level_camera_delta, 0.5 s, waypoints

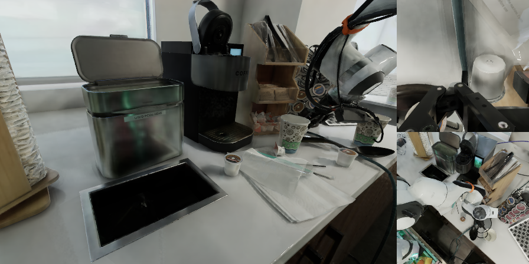R 435 282 723, -28 85 45, -93 -13 -33, 59. Camera 315, 2 41 91, 100 -4 0

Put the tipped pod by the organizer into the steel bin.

R501505504500500499501
